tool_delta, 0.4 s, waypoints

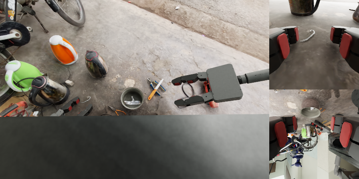R 244 684 288, -85 53 0, 0 -1 -100, 106. L -373 908 296, 47 35 81, 87 -1 -50, 106. Base. Camera 938, 0 91 41, 100 0 0

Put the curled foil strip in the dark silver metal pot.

R500500500500500500500 L499512501500500500499
